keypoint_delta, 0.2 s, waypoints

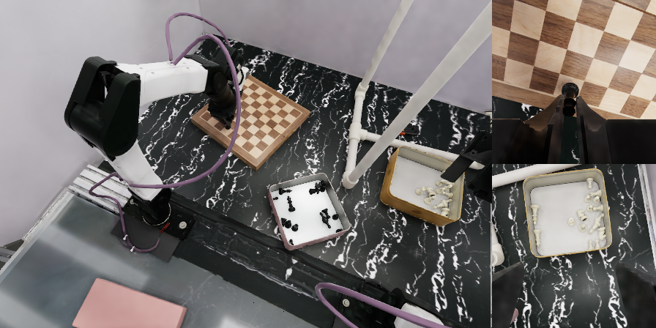R 458 461 228, 44 62 65, 84 -2 -54, 92. L -51 639 517, 18 91 38, 92 -2 -40, 12. Camera 712, 1 87 49, 100 -1 0

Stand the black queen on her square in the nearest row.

R473515492460513490477514523 L500508502488504497501503490
